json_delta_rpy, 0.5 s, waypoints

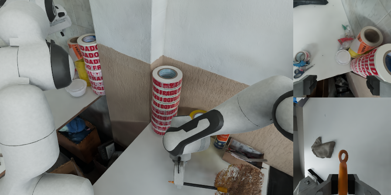R 255 -48 81, -63 -15 -76, 77 -2 -63, 13. L 626 671 480, 28 18 -94, 81 -57 13, 78. Camera -126 -6 873, 73 19 -66, 26 -97 0

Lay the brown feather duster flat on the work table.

{"right": {"position": {"x": -9.3, "y": 4.5, "z": -22.3}, "rotation": {"roll": 13.4, "pitch": 11.2, "yaw": -5.0}, "grip": 0.00}, "left": {"position": {"x": 0.1, "y": -0.1, "z": 0.0}, "rotation": {"roll": 0.0, "pitch": -0.1, "yaw": -0.1}, "grip": 1.00}}
